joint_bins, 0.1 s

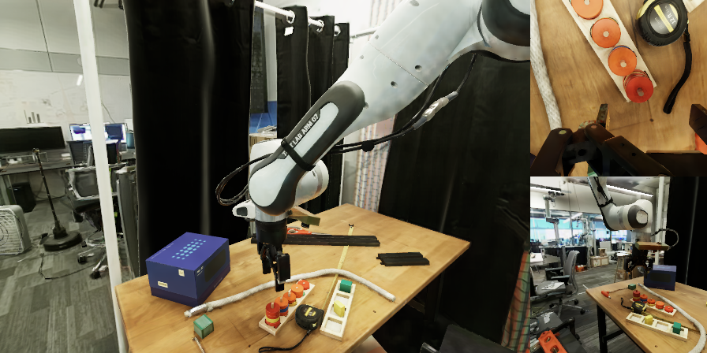R joints 10 13 -3 -128 4 138 -63, 527 71 126, -5 1 -100, -92 39 5, 71. Camera 138 468 534, 69 -68 -25, -70 -71 -3

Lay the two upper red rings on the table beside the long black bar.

128 128 128 126 127 132 122 232
